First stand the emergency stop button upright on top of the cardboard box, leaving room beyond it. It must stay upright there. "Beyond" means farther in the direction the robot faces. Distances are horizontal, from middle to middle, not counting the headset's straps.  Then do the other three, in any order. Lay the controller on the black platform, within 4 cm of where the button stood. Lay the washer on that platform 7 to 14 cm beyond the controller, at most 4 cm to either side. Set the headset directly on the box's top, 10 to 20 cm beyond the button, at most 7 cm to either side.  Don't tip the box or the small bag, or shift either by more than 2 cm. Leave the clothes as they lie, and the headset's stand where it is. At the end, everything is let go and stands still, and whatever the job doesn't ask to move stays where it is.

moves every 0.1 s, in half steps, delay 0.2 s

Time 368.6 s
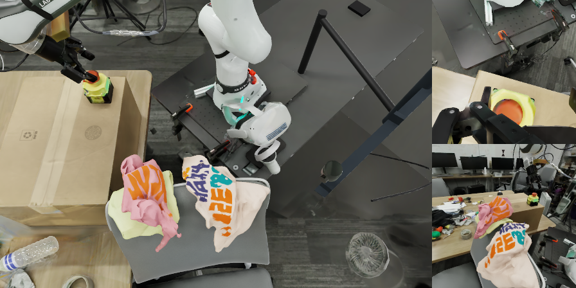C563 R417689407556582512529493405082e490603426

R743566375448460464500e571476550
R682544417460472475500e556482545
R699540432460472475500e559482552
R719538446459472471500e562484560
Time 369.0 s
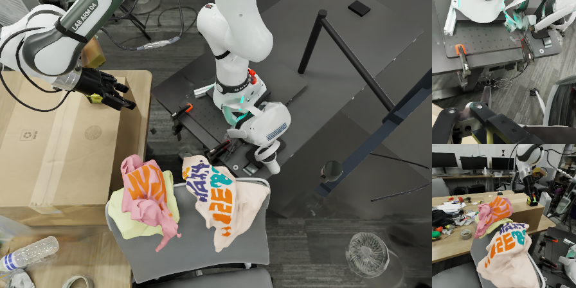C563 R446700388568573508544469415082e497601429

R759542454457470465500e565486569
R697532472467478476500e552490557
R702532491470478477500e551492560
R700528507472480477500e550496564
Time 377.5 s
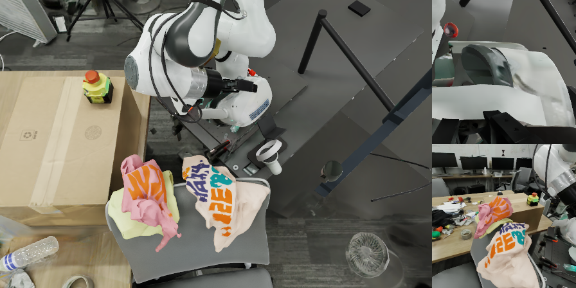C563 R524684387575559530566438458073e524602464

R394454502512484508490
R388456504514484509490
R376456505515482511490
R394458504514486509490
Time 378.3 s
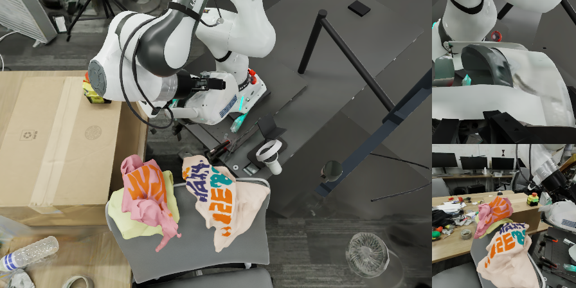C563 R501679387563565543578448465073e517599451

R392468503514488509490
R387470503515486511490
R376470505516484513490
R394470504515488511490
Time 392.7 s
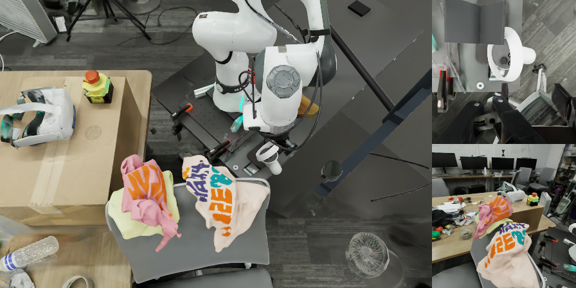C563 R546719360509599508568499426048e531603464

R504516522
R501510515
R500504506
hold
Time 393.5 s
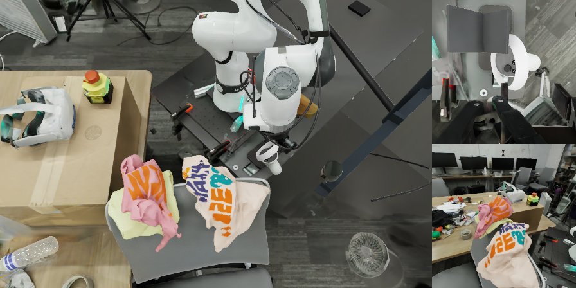C563 R547722363510599510567500425048e531603465

hold
hold
hold
R503522503500502500494
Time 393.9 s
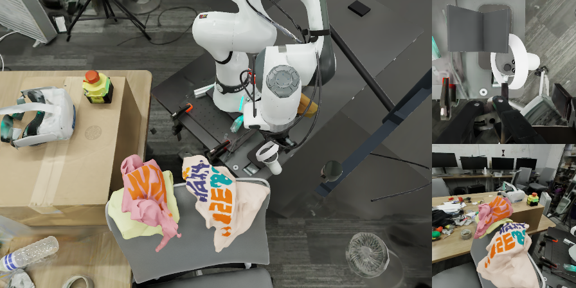C563 R547721363510599509567500425048e531604466

R507542506500502500494
R510564509500502500494
R512572508
R511570506
R511560502
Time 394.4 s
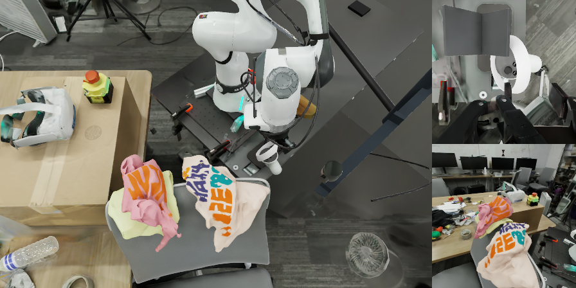C563 R548726364510599508566499425042e531603464

R511548500
R510538498
R508532499
R508528499
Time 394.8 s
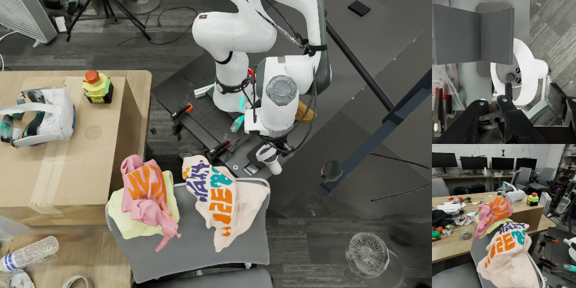C563 R549734365509599508565500424041e531601458

R508528499
R508528499
R508524499
R506520500
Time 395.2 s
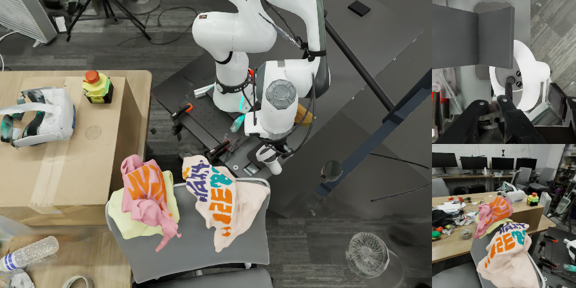C563 R549738366510599508565500424041e531600454

R506518498
R506514498501500497460
R506510498501498497460
R504508499502498499462
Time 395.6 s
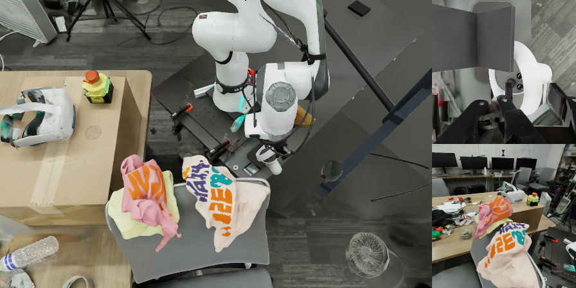C563 R549740366510599508565500424039e530600452

R504506499502498499472
R503506497502498499478
R503506497502498499478
R503506497502498499478
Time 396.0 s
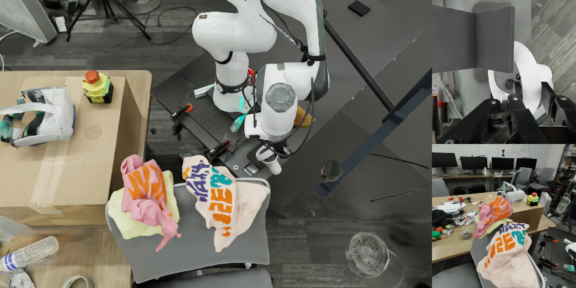C563 R549740366510599508565500424022e530600451

R503506497
R503506497
R504506499
R504506499
R504506499
R504506499
R504506499
R504506499
R504506499
R504506499
R504506499
R504506499
R503490490
R500476483
R495462470
R489446459
R473432452
R458420447
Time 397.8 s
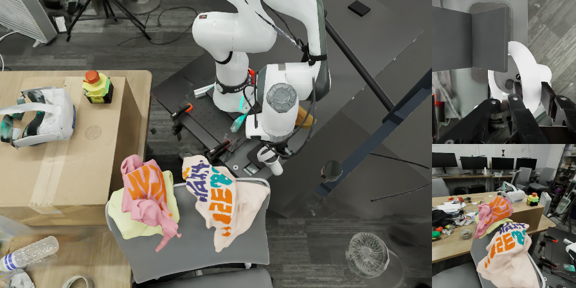C563 R551739364511599508565499424022e530600451

R432412473
R408410499
R396418525
R394426541501496502490
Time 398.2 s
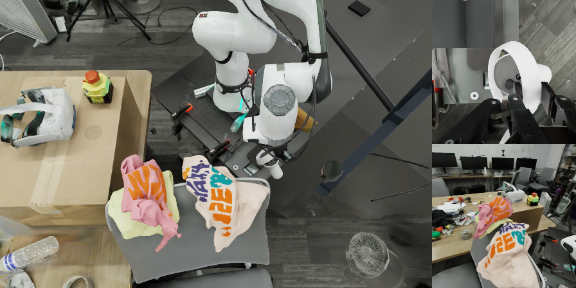C563 R547731358512599509564499423022e530600453

R396436553
R418452549
R419458550499496503490
R416462554500498500490
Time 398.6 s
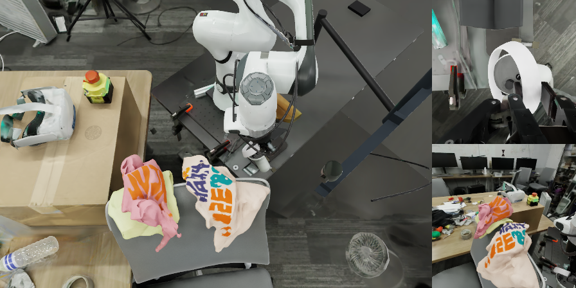C563 R535722362513599510564500423022e532603463

R404460558500500500490
R420466548
R418468549499504498490
R416470554499506498490
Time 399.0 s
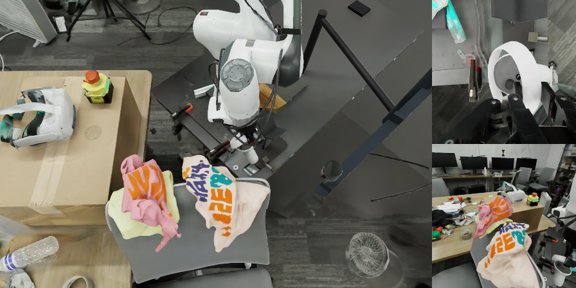C563 R525718367514599510563499422022e534606471

R405470560501508497490e546536542
R421474550e543530533
R421476552501508497490
R418478555501510497490
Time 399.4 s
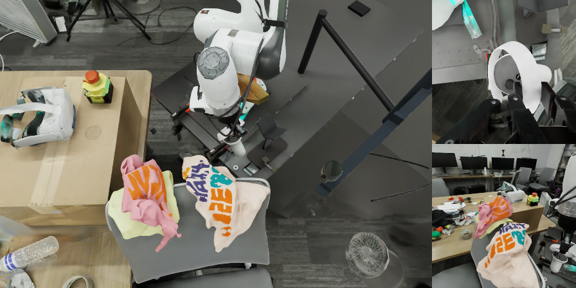C563 R514716373516598509558498419022e537609476

R410478560500512496490
R426480552500508496490
R424480553500510496490
R423480555500512496490
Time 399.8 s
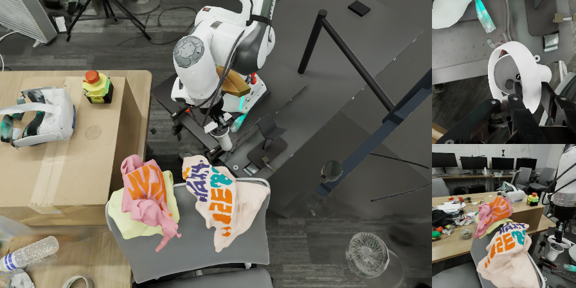C563 R503714378518598508552497415022e541611477

R412480562502514495490
R430480553502510495490
R428478553502510493490
R425476557502510493490
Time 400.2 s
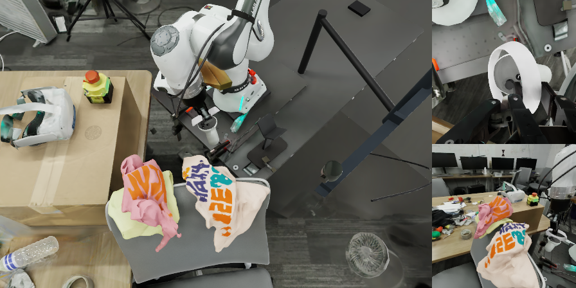C563 R493713384521598506544495410022e544612476

R413476563502514493490
R428478553502510493490
R431480561503512492490
R434482568503514492490
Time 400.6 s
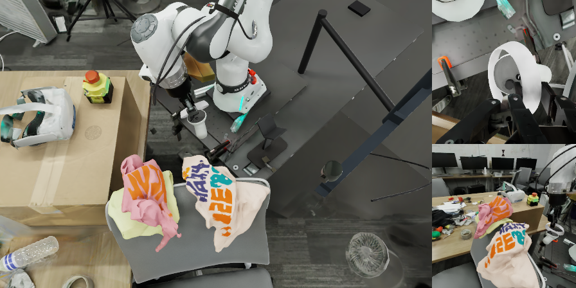C563 R483713390524597502536493407022e546611473

R428484579503518490490
R440484568503512492490e502486467
R448488576501514491490
R451492585501516491490
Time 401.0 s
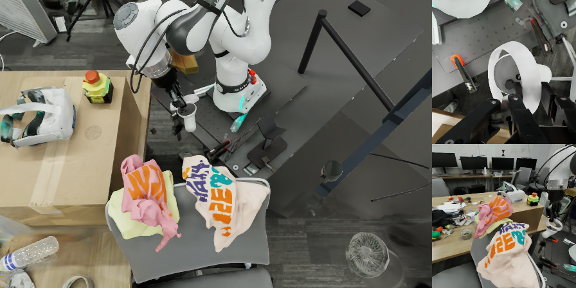C563 R475712397526596499526492404022e547610470

R450494598501520491490
R461492583500516494490
R472496588500516494490
R478498594500518494490
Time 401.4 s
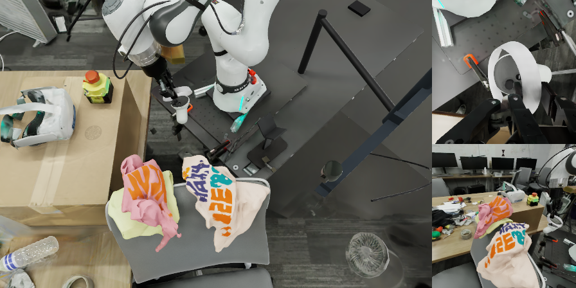C563 R468713407529596495515491402022e548609466

R481502606499522492490
R487502589498516494490
R492506591498516494490
R498510595498518494490
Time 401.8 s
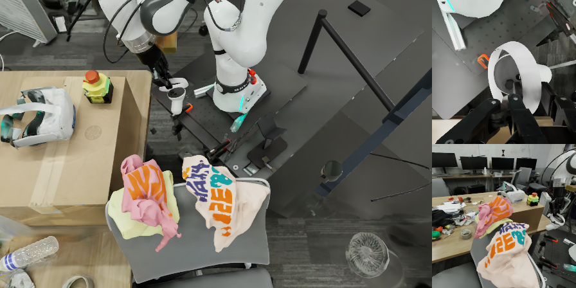C563 R464714418530595491502489401022e550609464

R500514607498522494490
R504510588496516495490
R505512590496516495490
R505514592496518495490
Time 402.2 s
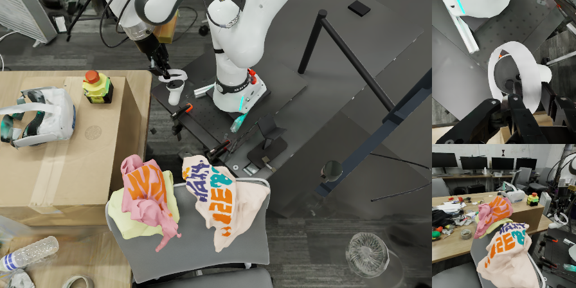C563 R462717430530594485490488401022e552609462

R503518604496520495490
R503512587497514497490
R498512591497516497490
R495514594497518497490
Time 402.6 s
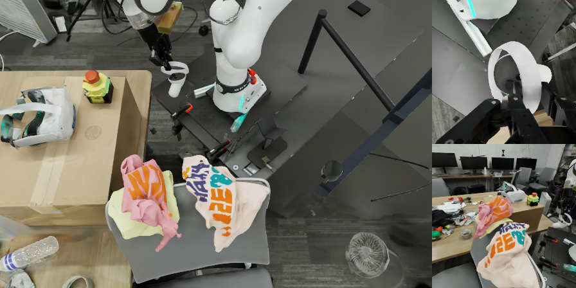C563 R463719441530593480478486404022e553609460

R494518607497522497490
R496514591497516497490
R507522591499512496490
R515532590499510496490
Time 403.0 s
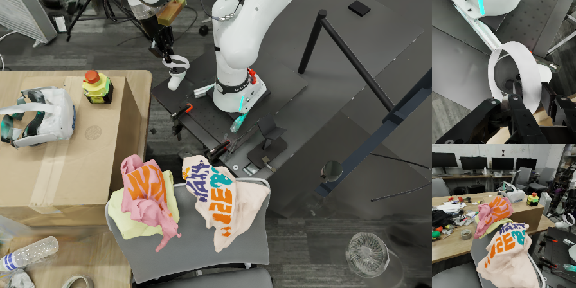C563 R463722451528592474466484407022e552608458

R524542596499512496490
R522534579499508498490
R533540569
R543548561500500500490
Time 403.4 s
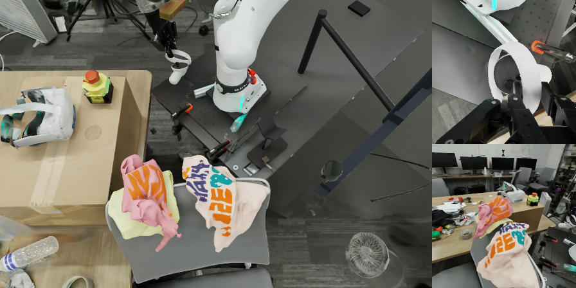C563 R464727462527591470457483411022e548606457

R555560558
R550550545
R549552537
R541548529
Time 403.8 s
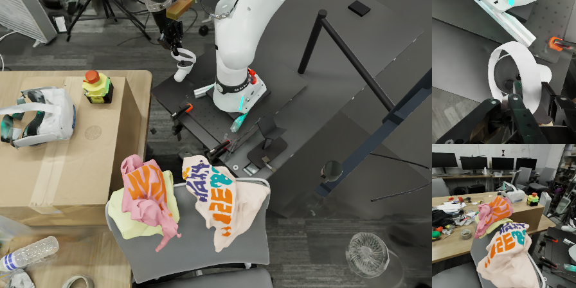C563 R469734469526591469454484413022e544604457

R539548528500494500490
R537544524500494500490
R535536523500494500490
R529526521500494500490
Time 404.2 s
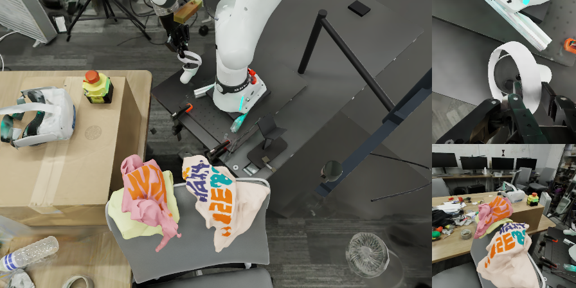C563 R473741472526591469454483413022e541603457

R522522517500494500490
R516520513498494501490
R513522512499492503490
R512522508499492503490e485500512
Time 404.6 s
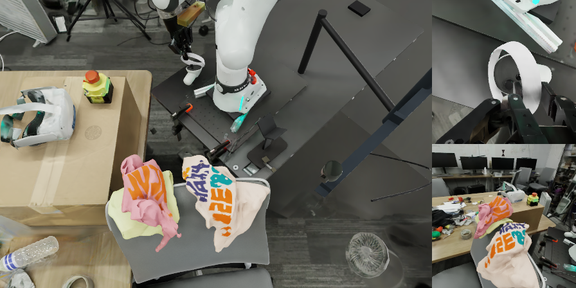C563 R476745474527591469453484413022e537602457

R511522506498494501490
R508520505498494501490
R507514506498492501490
R506508504498492501490
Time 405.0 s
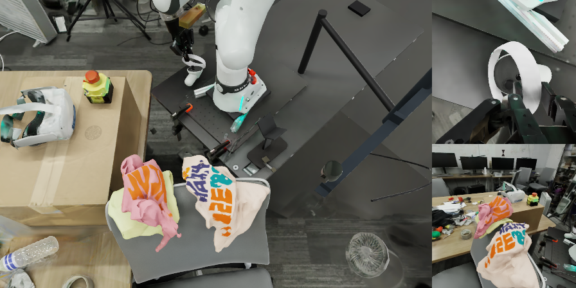C563 R477748474526591469453484413022e534602457

R505504502498492501490
R505502502498494501490
R503500503499494503490
R503500503499494503490
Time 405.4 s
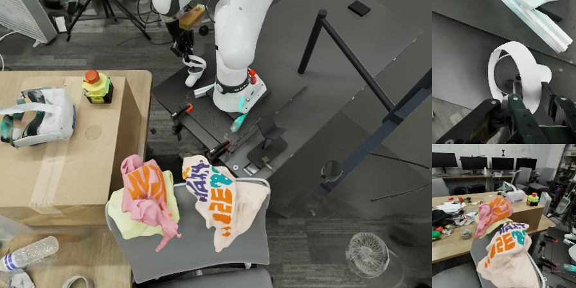C563 R477749475527591470454485413022e532601458

R503500503
hold
hold
hold
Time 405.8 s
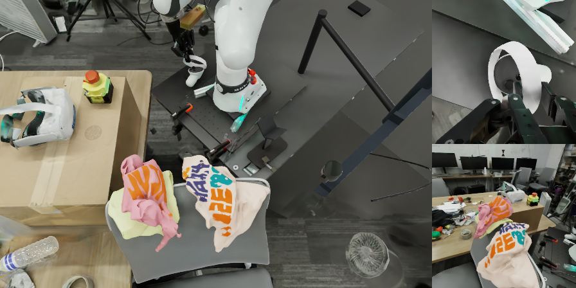C563 R478750475527591470455484412022e532602458

hold
hold
hold
hold
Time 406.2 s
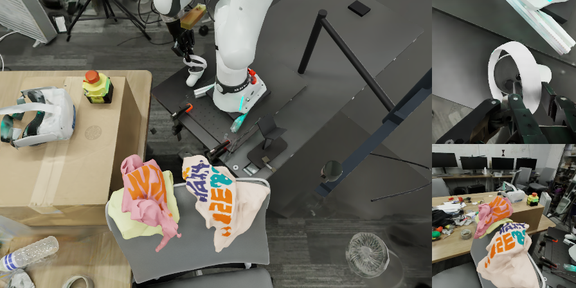C563 R478750475527591470457484411022e533602458

hold
hold
hold
hold
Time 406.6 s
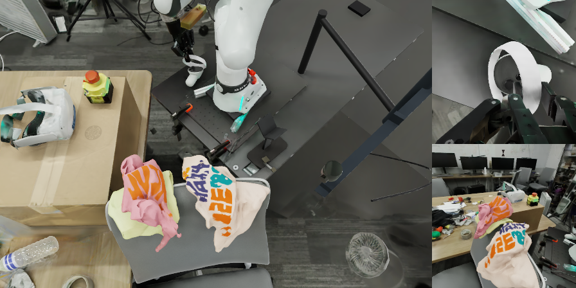C563 R477749475527592470457484411022e533602458

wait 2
R503500501499502498523
R503500501499502498523
R503500501499502498523
R500498500499500498516
R500498500499500498506
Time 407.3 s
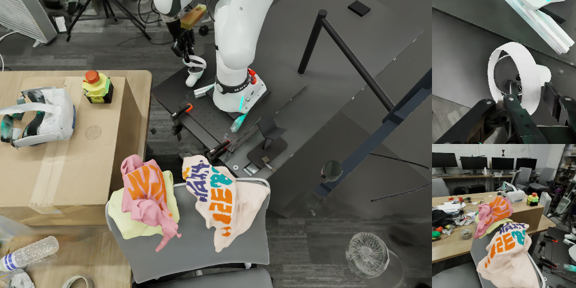C563 R477750475527591470456483412034e533602458

hold
hold
hold
hold
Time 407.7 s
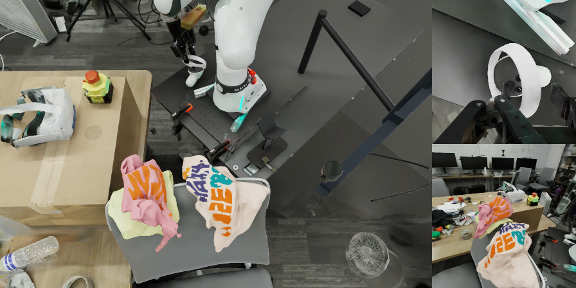C563 R478749475527591469456483412045e534602459

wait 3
R494480507
R488462513
R485444501502492499500
R482432487504482499500
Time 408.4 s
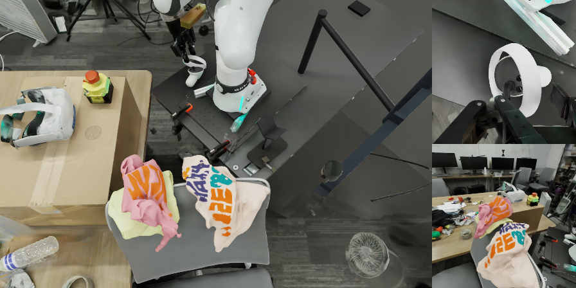C563 R478748476528591469457484411045e534602458

R494448457507470495500
R508470437510460494500
R520490424512454493500
R525504413512450493500
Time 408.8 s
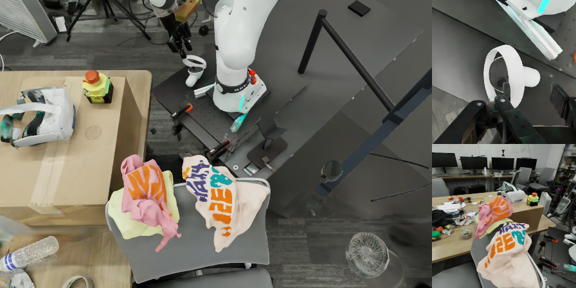C563 R475740473534590473466485407045e538603458

R528508410514448492500
R526508413514448492500
R527508415514448492495
R526508417514448492495
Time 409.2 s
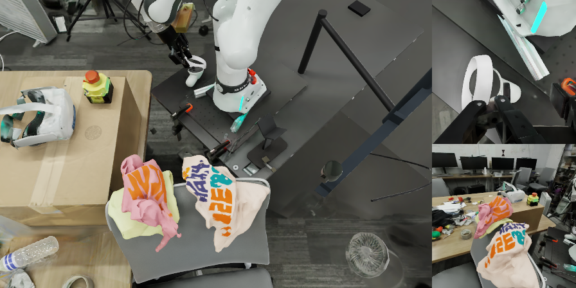C563 R478740460544589486489490401045e540603458

R526508417512448491500
R526508413512448491500
R528508412509450490500
R529510414511450489500
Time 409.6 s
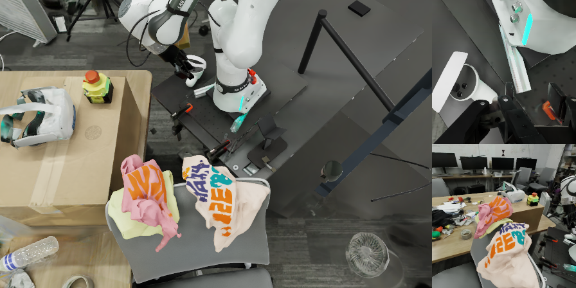C563 R480740447549587504516495401040e537603459

R531512419509450490500
R532514421510450492500e429484476
R533514425507450495500
R530516426505448496500
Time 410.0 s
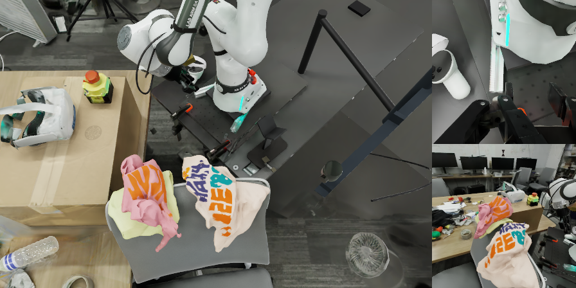C563 R484740434550584521542498409040e530601459

R528516427502448499495
R526518428500448500495
R528518429496448501500
R528518429494448502500
